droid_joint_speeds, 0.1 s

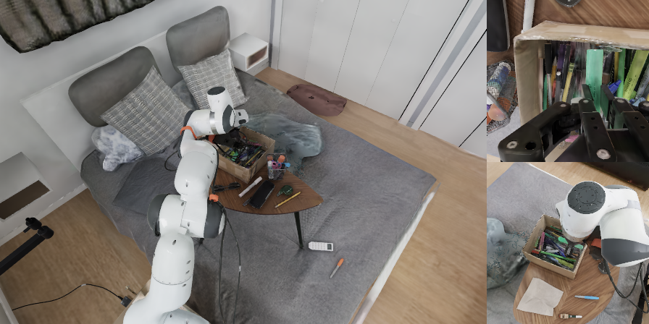R joints 17 38 7 -65 -17 103 25, 713 224 136, 12 -18 -98, -2 98 -18, 15. Camera -7 -262 1094, 54 34 -77, 53 -85 0

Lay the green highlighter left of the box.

[0.25, -0.05, 0.13, -0.12, 0.02, 0.05, 0.10, 1.00]
